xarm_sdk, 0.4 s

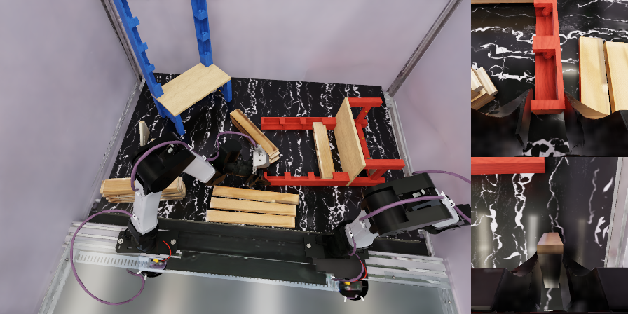R 122 -522 25, 65 -1 -76, 2 -100 3, 18. L 231 -95 33, -1 -95 -30, -100 1 1, 35. Camera -193 -1 899, 51 3 -86, 3 -100 -1
right.set_servo_cartesian([122.4, -522.1, 25.4, 177.5, -40.8, 2.5])
right.set_gripper_position(174)
left.set_servo_cartesian([231.3, -95.0, 32.5, 178.5, -72.4, -89.1])
left.set_gripper_position(340)

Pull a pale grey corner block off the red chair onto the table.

right.set_servo_cartesian([122.7, -516.7, 24.5, 180.0, -41.1, 0.9])
right.set_gripper_position(0)
left.set_servo_cartesian([231.3, -95.0, 32.5, 178.1, -72.4, -88.8])
left.set_gripper_position(0)
